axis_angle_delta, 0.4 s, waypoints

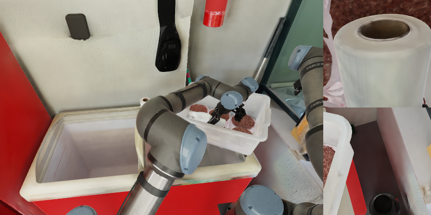R 345 -631 372, 29 -9 -95, -29 -96 0, 88. L 473 -287 125, 22 35 -91, -85 53 1, 66. Camera -204 62 856, 74 -8 -67, -11 -99 0

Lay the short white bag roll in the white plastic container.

right position: 0.0 -0.1 0.0; rotation: 0.24 -0.62 0.75 0.8
left position: -0.2 -0.3 -2.0; rotation: 0.71 -0.70 0.03 0.3; gripper: 2.6
